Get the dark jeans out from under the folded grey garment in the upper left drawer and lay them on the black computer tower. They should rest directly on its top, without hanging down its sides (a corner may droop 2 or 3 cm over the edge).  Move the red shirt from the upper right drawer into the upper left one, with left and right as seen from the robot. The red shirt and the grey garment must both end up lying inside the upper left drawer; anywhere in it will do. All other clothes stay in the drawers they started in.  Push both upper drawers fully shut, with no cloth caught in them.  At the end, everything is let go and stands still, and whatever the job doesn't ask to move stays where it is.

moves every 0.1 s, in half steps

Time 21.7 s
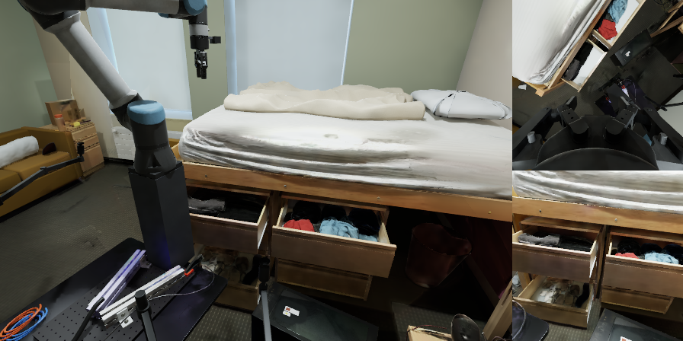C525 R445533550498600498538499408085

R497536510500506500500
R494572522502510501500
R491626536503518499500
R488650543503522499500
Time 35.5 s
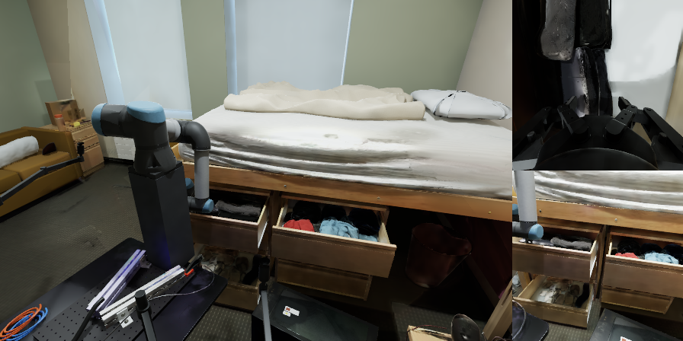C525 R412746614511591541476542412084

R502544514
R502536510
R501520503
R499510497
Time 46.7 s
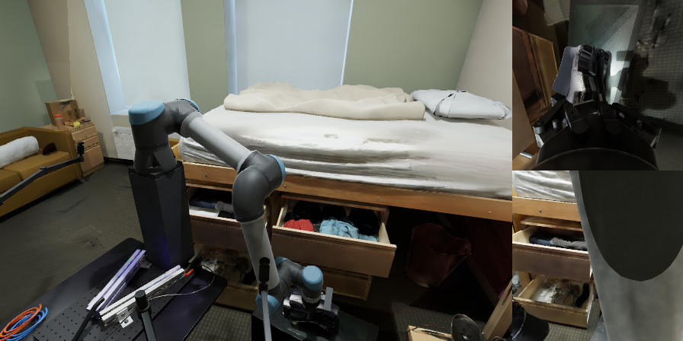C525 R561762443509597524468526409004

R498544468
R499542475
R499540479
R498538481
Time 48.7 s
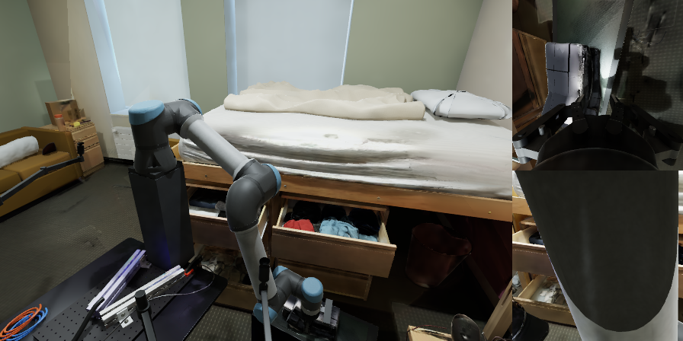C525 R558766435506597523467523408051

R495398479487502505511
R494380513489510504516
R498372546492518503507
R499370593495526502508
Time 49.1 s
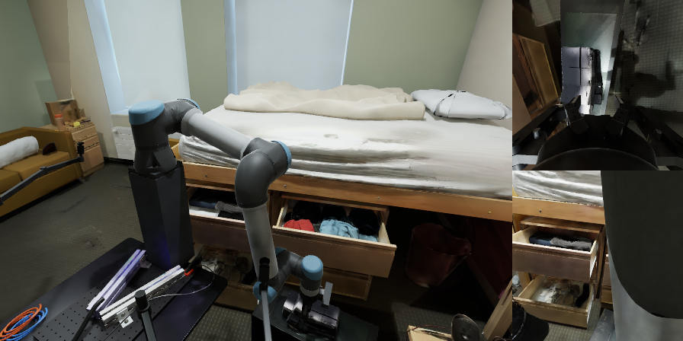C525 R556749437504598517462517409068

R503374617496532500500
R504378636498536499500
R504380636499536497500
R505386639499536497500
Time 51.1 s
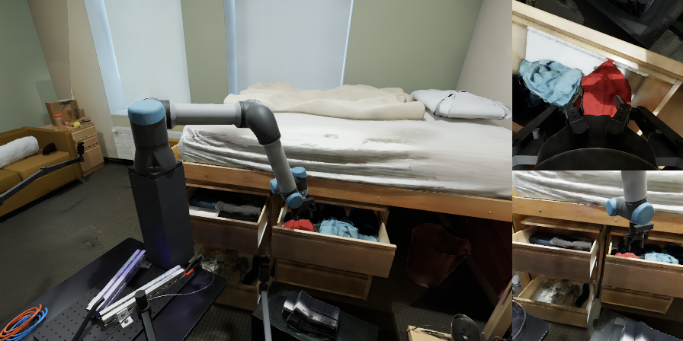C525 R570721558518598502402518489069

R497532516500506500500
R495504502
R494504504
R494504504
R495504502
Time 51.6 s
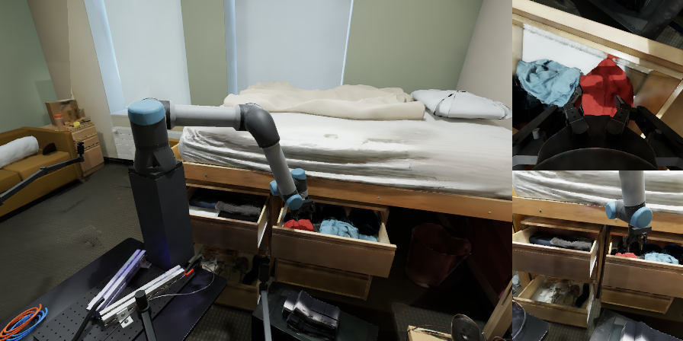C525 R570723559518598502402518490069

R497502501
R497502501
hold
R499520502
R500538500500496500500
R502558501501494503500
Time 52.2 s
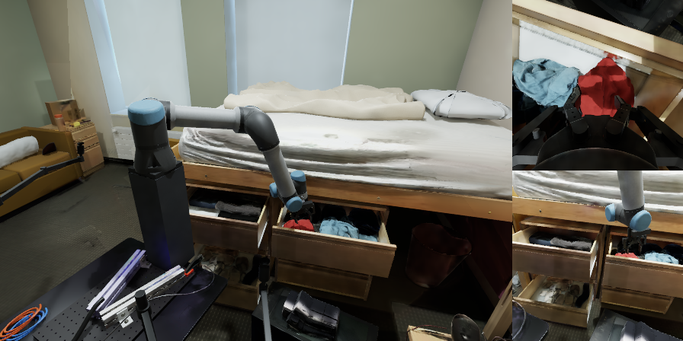C525 R570727560518598502402518489069

R504564502501492503500
R506566501
R504566500500494500500
R505556498
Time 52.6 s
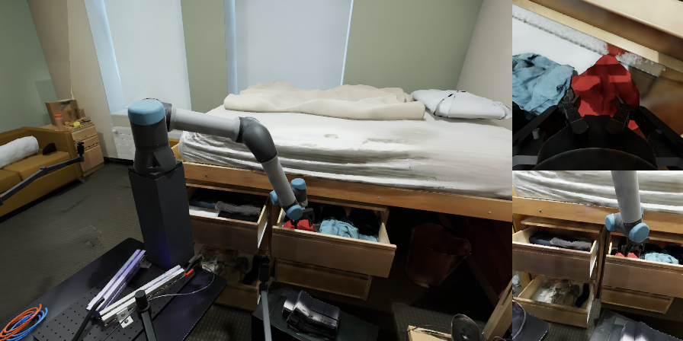C525 R571739560516599503403517485069

R507550499
R508536497
R508530497
R504516497
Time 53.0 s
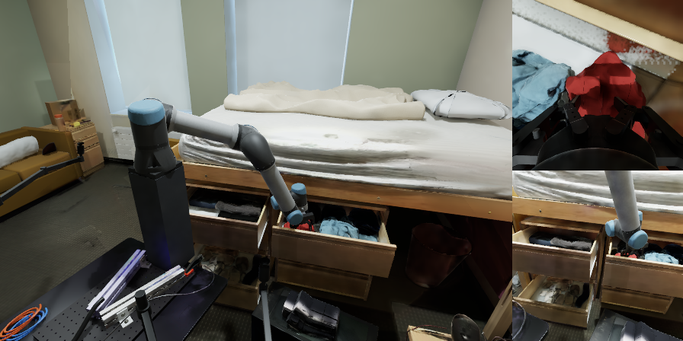C525 R572745560516599503403517484069

R504506497
R502500496500500500460
R504498497500500500460
R504498497500500500460
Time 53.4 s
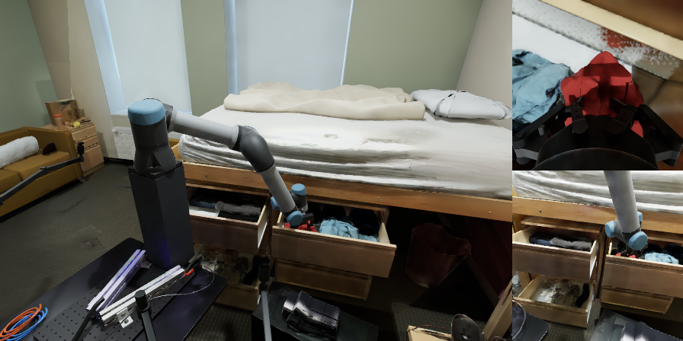C525 R571746560516599503403517484045

R504498497500500500460
R503498499500500500463
R503498499500500500475
R503498499500500500478
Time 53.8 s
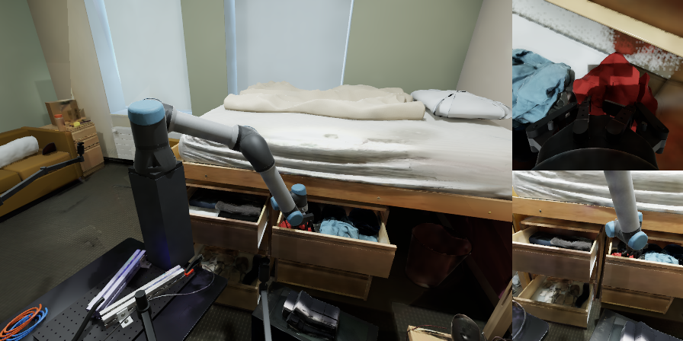C525 R571746560516599503403517484021

R503498499500500500479
R503498499500500500479
hold
hold
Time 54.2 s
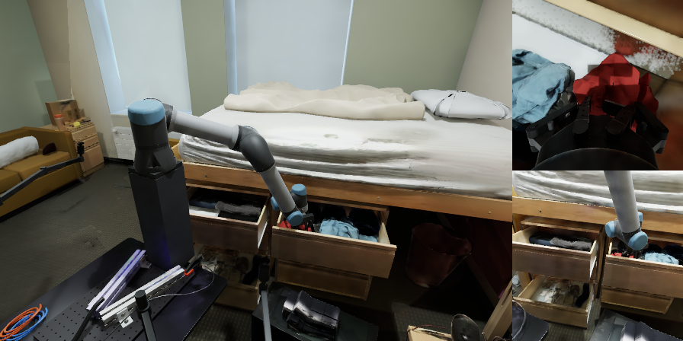C525 R572746560516599503403516484021

hold
hold
R504474500
R506448501
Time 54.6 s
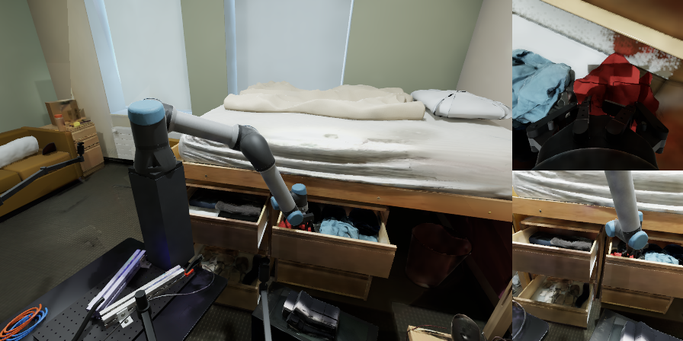C525 R572744560516599503403516484020

R509418500
R512408499501500498481
R513404500501500498482
R513404500499500497483
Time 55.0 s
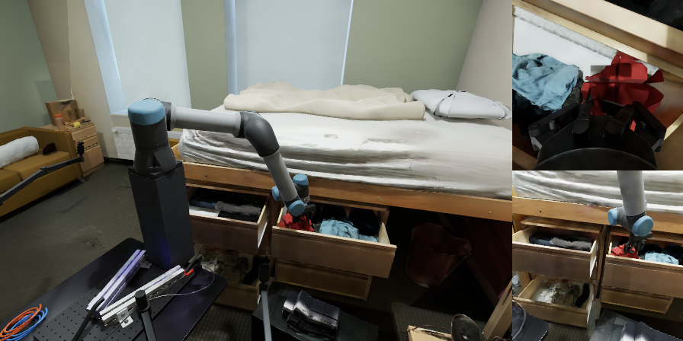C525 R573729559516599503403516484016

R511436501499500497484
R509468500
R505494503
R504498502
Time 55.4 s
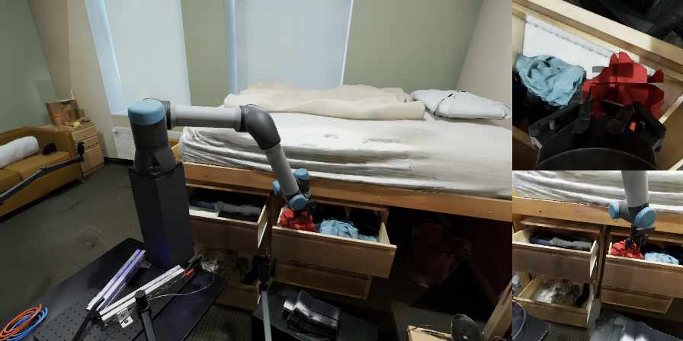C525 R573723559517599503403517484016

hold
R504498502
hold
hold
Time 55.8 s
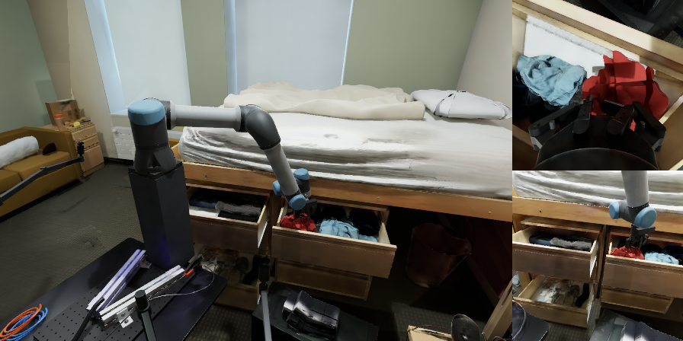C525 R574723559517599503403517484015

hold
hold
hold
hold
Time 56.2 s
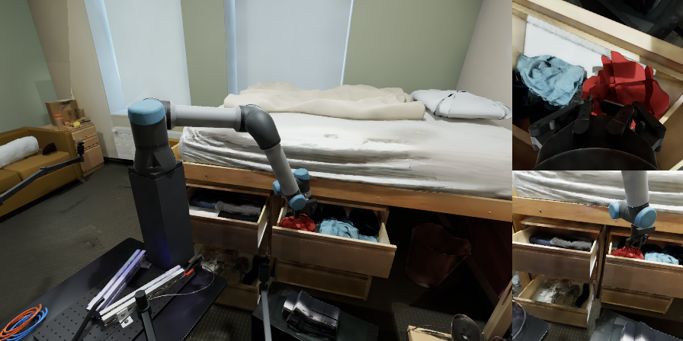C525 R574723559517598503403517484015

hold
hold
hold
hold
R496464498
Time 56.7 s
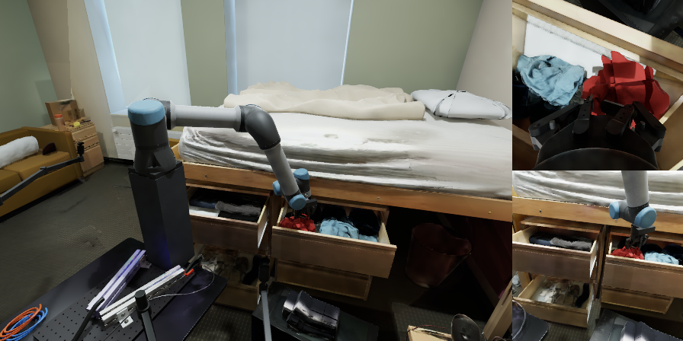C525 R574723559517599503403517484015

R493430496500498500490
R494388495500496500490
R496374494500494500490
R488362496500494500490
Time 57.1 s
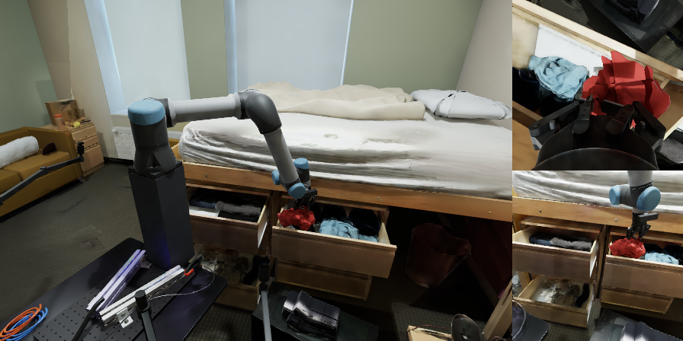C525 R572705559516599503403517482015

R479360498500492500490
R445374508501492498490
R418386517503490499490
R379424534503490499490
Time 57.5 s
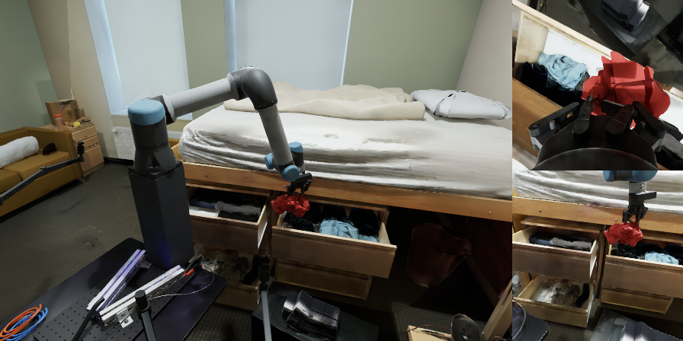C525 R560684560516599504404517477015

R361452543500488500490
R344482550500490500490
R341488551500490500490
R341492551501492498490
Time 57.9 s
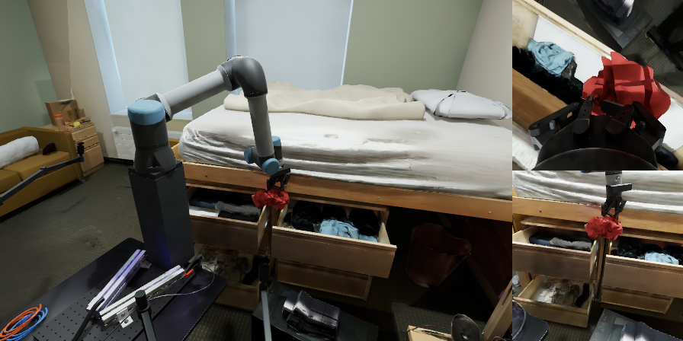C525 R536681567516599505406516471015

R341494551501490498490
R341494551500490500490
R341494551500490500490
R341494551500490500490
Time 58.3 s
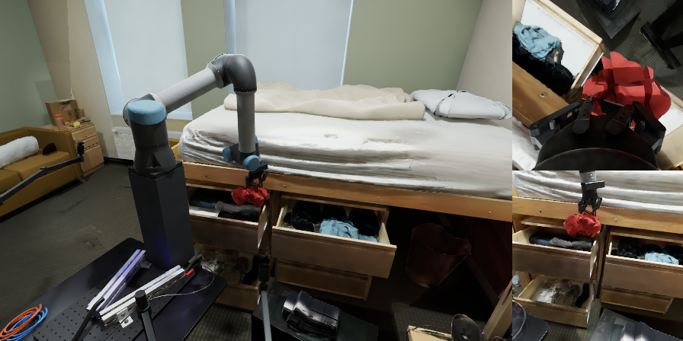C525 R503680578515599506408517465015

R341494551501490498490
R341494551500490500490
R339494550500492500490
R339496550500492500490
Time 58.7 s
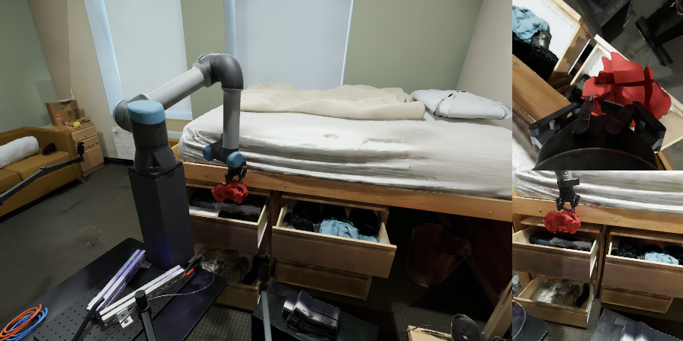C525 R474680587515599507410517459015

R340496548500492500490
R340496548500490500490
R338496549500490500490
R344510550500490500490
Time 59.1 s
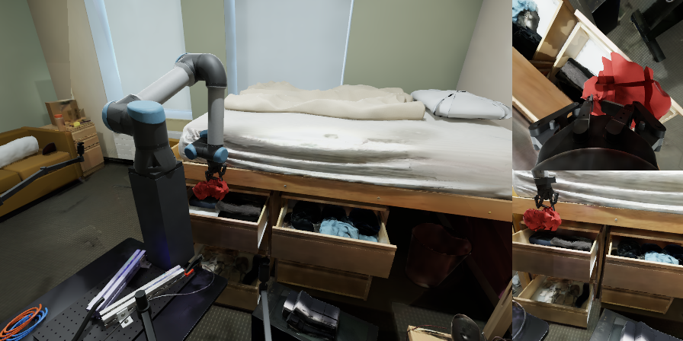C525 R445680595515599508413517454015

R349524548500492500490
R378560540500494500490
R398586535500494500490
R440614522
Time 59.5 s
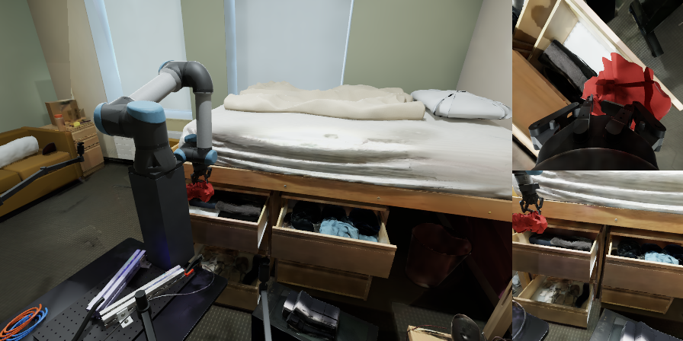C525 R424690603515599509415517450015

R462620515
R488624505
R495620506
R501620503
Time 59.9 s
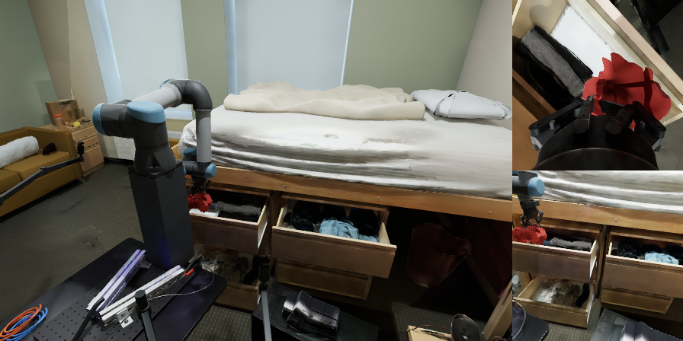C525 R421711606515599509415517450015

R501620503
R500616500
R500610500
R499592497
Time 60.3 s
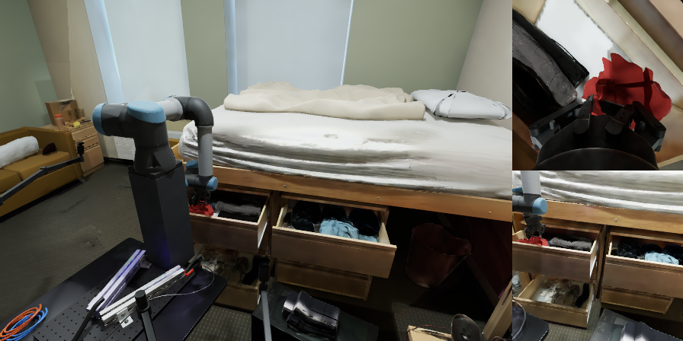C525 R421729607515598509415517450015

R500574496
R499556493
R499548493
R499530493
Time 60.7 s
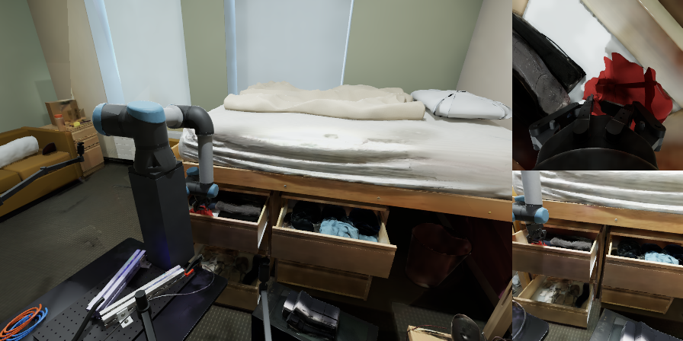C525 R422740607515598509415517450015

R499516493
R499506493
R499506493
R498504495
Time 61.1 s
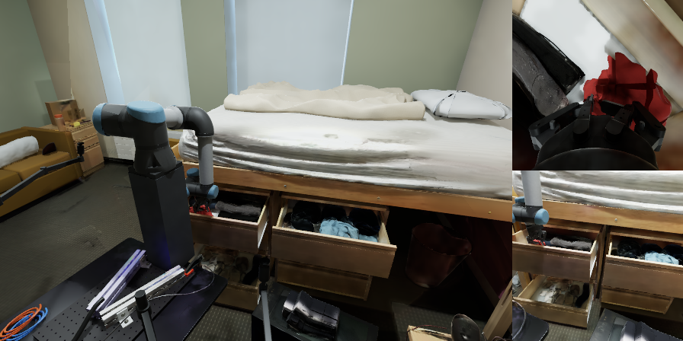C525 R421741607515599509415517450014

R500504496
hold
hold
hold
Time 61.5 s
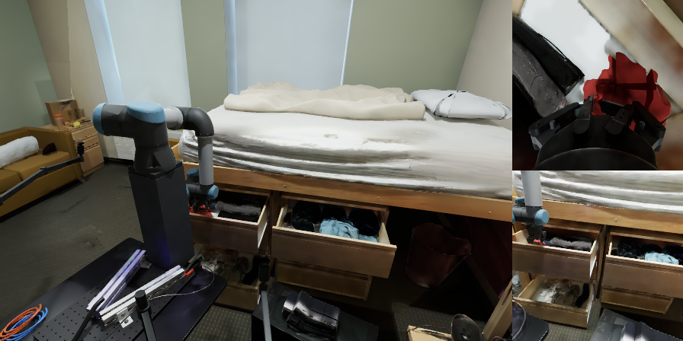C525 R421742606515599508415517450014

hold
hold
hold
hold
R500496500500500500514
